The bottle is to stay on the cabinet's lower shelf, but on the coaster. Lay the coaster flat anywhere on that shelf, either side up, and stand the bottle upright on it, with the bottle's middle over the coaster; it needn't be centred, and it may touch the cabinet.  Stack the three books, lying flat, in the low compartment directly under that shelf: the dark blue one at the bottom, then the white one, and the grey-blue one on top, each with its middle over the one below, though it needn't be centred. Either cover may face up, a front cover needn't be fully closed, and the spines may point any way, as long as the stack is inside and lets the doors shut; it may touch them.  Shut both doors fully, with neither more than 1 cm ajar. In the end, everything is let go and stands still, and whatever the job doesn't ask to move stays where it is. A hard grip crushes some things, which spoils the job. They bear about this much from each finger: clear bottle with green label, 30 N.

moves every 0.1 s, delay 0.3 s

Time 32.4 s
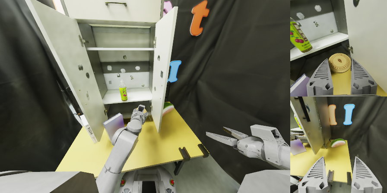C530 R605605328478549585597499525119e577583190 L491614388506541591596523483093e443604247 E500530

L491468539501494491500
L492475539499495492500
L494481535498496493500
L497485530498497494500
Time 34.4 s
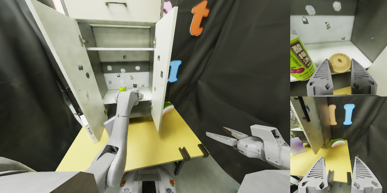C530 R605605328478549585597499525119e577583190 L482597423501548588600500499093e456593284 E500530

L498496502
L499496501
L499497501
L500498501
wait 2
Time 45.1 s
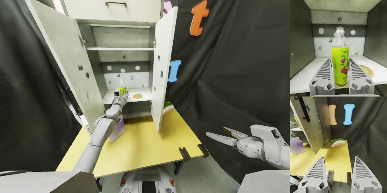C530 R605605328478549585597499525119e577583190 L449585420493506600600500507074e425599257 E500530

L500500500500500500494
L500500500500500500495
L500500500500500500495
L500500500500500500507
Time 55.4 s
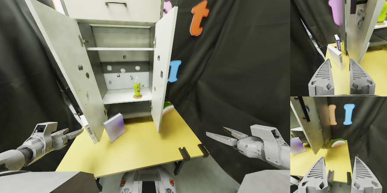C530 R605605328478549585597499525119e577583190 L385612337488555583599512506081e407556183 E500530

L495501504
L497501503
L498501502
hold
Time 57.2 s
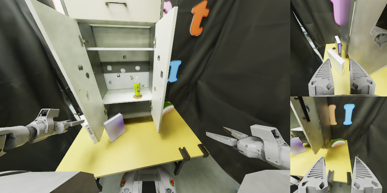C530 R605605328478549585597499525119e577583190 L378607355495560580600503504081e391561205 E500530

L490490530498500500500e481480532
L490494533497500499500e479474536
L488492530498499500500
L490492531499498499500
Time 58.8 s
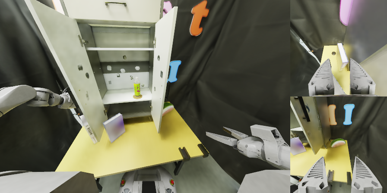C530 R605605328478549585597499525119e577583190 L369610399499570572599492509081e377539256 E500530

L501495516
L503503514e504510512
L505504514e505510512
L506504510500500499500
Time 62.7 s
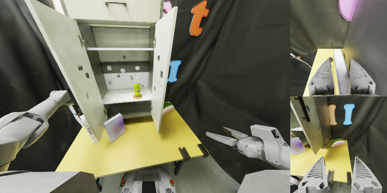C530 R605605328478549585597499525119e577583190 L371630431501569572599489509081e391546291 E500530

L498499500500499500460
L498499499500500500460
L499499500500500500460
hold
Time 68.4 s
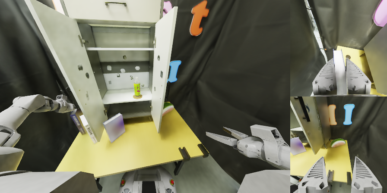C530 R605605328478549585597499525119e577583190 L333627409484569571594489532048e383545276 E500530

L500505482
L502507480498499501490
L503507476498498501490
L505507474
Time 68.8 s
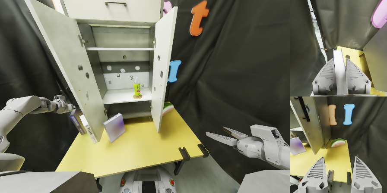C530 R605605328478549585597499525119e577583190 L333625404484567572594488533048e381546269 E500530

L506511471498499500490
L506511470498498500490
L507510472498498501490
L509512473497498500490
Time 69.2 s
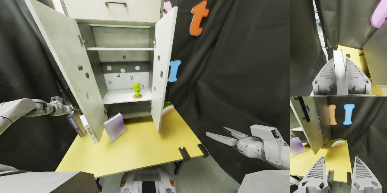C530 R605605328478549585597499525119e577583190 L334625396482567572593488535048e379547259 E500530

L509512477
L508510480498499500490
L507508482e503513483
L507508483499499500490e503513484
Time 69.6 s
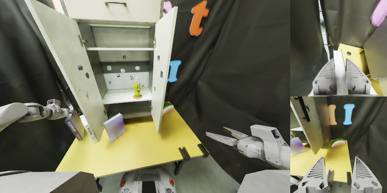C530 R605605328478549585597499525119e577583190 L336625389479568571592489538048e379549250 E500530

L506508482
L506507482499498500490
L509507480
L510507478498498499490
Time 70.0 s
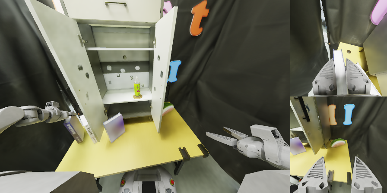C530 R605605328478549585597499525119e577583190 L338625383478568570591489539048e379553243 E500530

L507507484
L506506487
L504503487
L504504487500499500490
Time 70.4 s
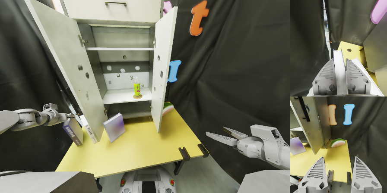C530 R605605328478549585597499525119e577583190 L341626376476568569590489542048e380556237 E500530

L505506488
L504504491
L501505494
L500507497
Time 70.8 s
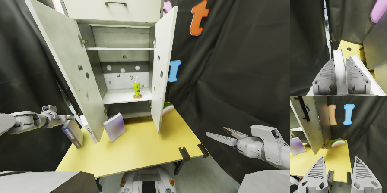C530 R605605328478549585597499525119e577583190 L343626372476568569590489542048e381557233 E500530

L499506498
L498506499
L497507498
L498507498
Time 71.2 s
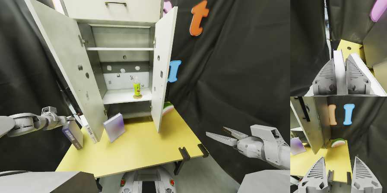C530 R605605328478549585597499525119e577583190 L344628371476568569590488542048e382558231 E500530

L498504499499499501514
L498503498499499501510
L499501499500500500509
L500502499
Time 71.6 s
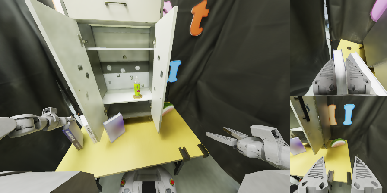C530 R605605328478549585597499525119e577583190 L344629371476568569590489542048e382559231 E500530

L499504497
L498504497
L499504498
L500503498499500500523
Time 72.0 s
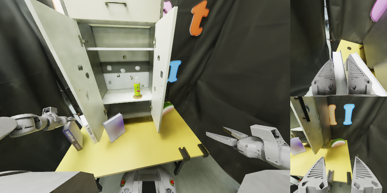C530 R605605328478549585597499525119e577583190 L344628371476568569590488542057e382559231 E500530

L501502499499500500523
L500501499500500500513
hold
hold
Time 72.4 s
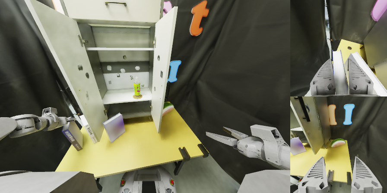C530 R605605328478549585597499525119e577583190 L343629371476568569590489543072e382559231 E500530

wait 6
L504493495
L507487489
L512487483
L513488481498501500500
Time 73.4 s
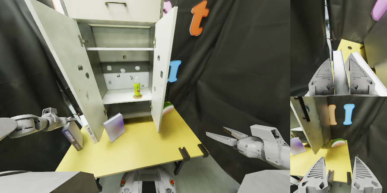C530 R605605328478549585597499525119e577583190 L343629370475568569590489543079e382559231 E500530

L516484478
L518479475
L521480470500501502500
L523483466501500504500
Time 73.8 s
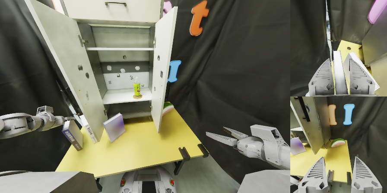C530 R605605328478549585597499525119e577583190 L347619364475568569590490543079e384559223 E500530

L524495464502499507500
L522503464503498510500e529512454
L515505472503497508500
L516513474504498507500
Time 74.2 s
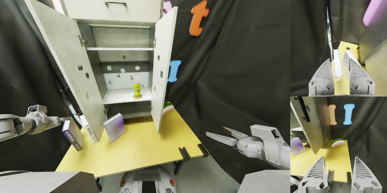C530 R605605328478549585597499525119e577583190 L354611352470564571590495543079e389562211 E500530

L515518473505497510500
L515518476504498507500
L513521480505499505500
L512528482507499506500
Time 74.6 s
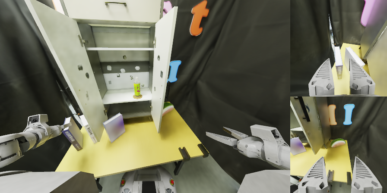C530 R605605328478549585597499525119e577583190 L359613343460555573589504546079e399565198 E500530

L510525484505499504500
L506527485506500503500
L507532487508502504500
L505529487506501503500
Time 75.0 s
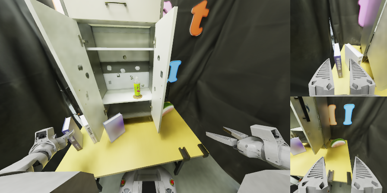C530 R605605328478549585597499525119e577583190 L365623335454544577588509547079e410566187 E500530

L504529490507502502500
L505533493510504502500
L503528494508503501500e517520507
L501526497509504500500e513524513
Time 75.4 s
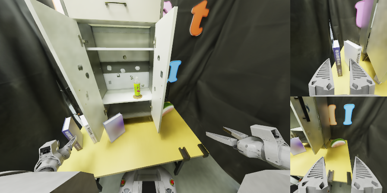C530 R605605328478549585597499525119e577583190 L368633332454534582589509545079e416568184 E500530

L501528501510505500500
L500528501509504500500
L500515503506502500500
L497510507504502499500
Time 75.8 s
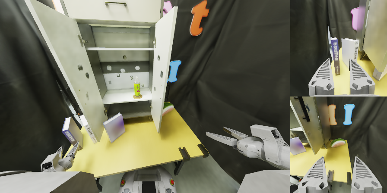C530 R605605328478549585597499525119e577583190 L369646329461521589592504539079e421576188 E500530

L496510510504502498500
L495509510504502499500
L496507509503501499500
L496505507503501499500
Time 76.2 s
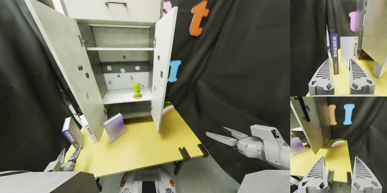C530 R605605328478549585597499525119e577583190 L369651330464516592593502536079e422582195 E500530

L497504506
L496504505
L497503505502501499500
L497503505
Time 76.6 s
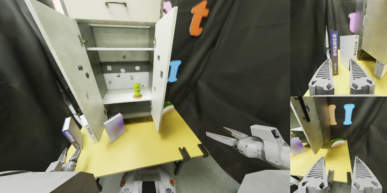C530 R605605328478549585597499525119e577583190 L368655333466513593594500534079e421586200 E500530

L496503505502500499500
L497501504
L498500503
L498499502
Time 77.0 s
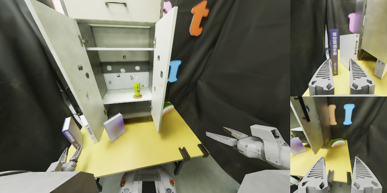C530 R605605328478549585597499525119e577583190 L367657334468511594595498532079e420587204 E500530

L498500501
L499500501
L499499501
hold
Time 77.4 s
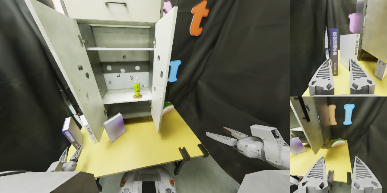C530 R605605328478549585597499525119e577583190 L367657335468511594595498532079e420588205 E500530

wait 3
L493500510
L487500520
L484501523
L484501523500499500500
L485501521
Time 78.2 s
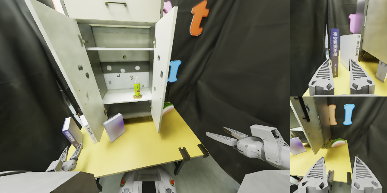C530 R605605328478549585597499525119e577583190 L365656337468510594594498533079e419589207 E500530

L485501520
L485501519
L488501517
L492500510
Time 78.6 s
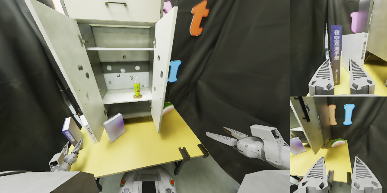C530 R605605328478549585597499525119e577583190 L360656346467510594594497533079e416591214 E500530

L493500508
L493502508
L493502508
L495501505
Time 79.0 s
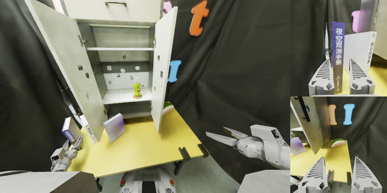C530 R605605328478549585597499525119e577583190 L356656352467510594594498534079e414592220 E500530

L496501504
L496502503
L496502503
L495502504
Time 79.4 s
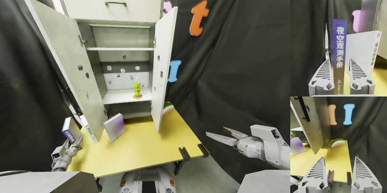C530 R605605328478549585597499525119e577583190 L354656355467510594594498534079e413592223 E500530

L495502504
L496502503
L498502501499500500460
L498502500499500500460
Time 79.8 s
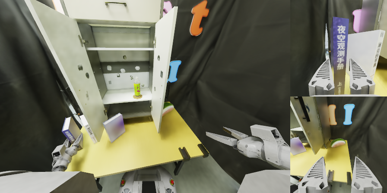C530 R605605328478549585597499525119e577583190 L353656357467510594594498534079e412592224 E500530

L499501499500499500460
L500502499500500500460
L500502499500500500460
L500502499499500500460
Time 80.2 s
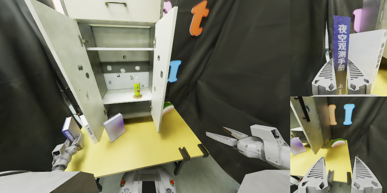C530 R605605328478549585597499525119e577583190 L352656358467510594594498534053e412592225 E500530

hold
L500502499
L500502498
L500501498
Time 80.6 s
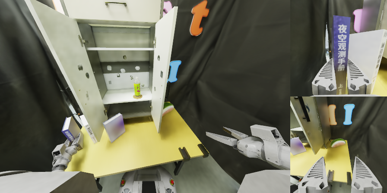C530 R605605328478549585597499525119e577583190 L352656358466510594594497534053e412592226 E500530

hold
hold
hold
hold
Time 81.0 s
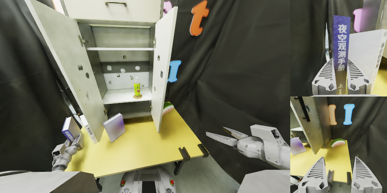C530 R605605328478549585597499525119e577583190 L352656358466511594594498534053e412592225 E500530

L500496499500499500490
L500492498500497500490
L512492490501496500490
L525494483501496501490
L527495484502497501490
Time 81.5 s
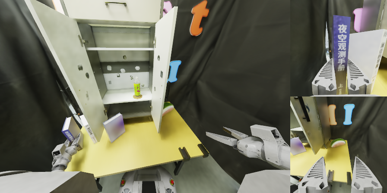C530 R605605328478549585597499525119e577583190 L352656357465512593594498535053e413592223 E500530

L526494482502496500490
L529493481502496500490
L526494483502497500490
L525493483502497500490
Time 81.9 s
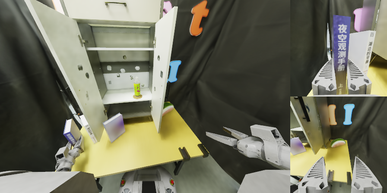C530 R605605328478549585597499525119e577583190 L360656351460512591591499541053e418592215 E500530

L528493481502497501490
L526493484503498501490
L525493483503499500490
L529493481
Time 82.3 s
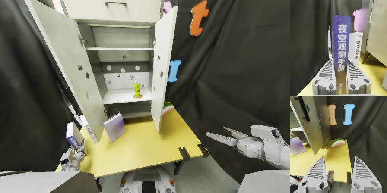C530 R605605328478549585597499525119e577583190 L370656343456512589589499545053e425592208 E500530

L526493483502499500490
L525493482503499500490
L528492481504500500490
L525493483504501499490
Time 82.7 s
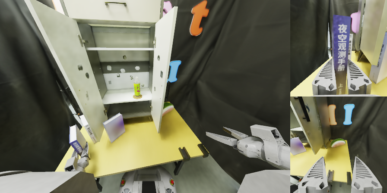C530 R605605328478549585597499525119e577583190 L382656335454511588589499546053e432591202 E500530

L524493482504501498490
L528493481504502498490
L524493483504502498490
L525493483505504497490
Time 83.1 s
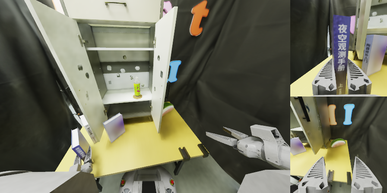C530 R605605328478549585597499525119e577583190 L391656328455509589589496546053e437589198 E500530

L529493481506505496490
L524493482505504497490
L525494483505505495490
L529494483506506492490
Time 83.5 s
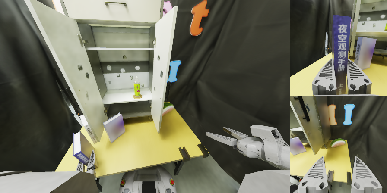C530 R605605328478549585597499525119e577583190 L401655321459507591591491541053e440587195 E500530

L526494486505506494490
L526494489505507492490
L531493490506509489490
L524493494505508493490
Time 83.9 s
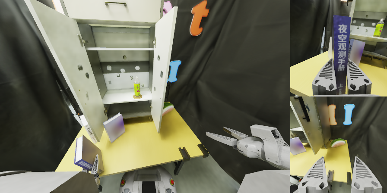C530 R605605328478549585597499525119e577583190 L414655313468505595592479532053e439586192 E500530

L522490498505508493490
L528487501506509489490
L535483505506512488490e494496497
L533482508506511489490e495496497
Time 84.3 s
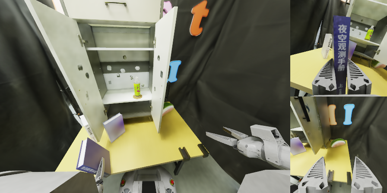C530 R605605328478549585597499525119e577583190 L424656311478505597592466522053e437585192 E500530

L522484507505507493490
L521483510505507493490
L524479514505508491490
L525479515505508493490
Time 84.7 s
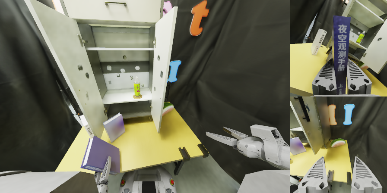C530 R605605328478549585597499525119e577583190 L438651312494501600587450505053e433583191 E500530

L521479518504507493490
L520478523503507491490
L518478521503506492490
L515480522502505492490
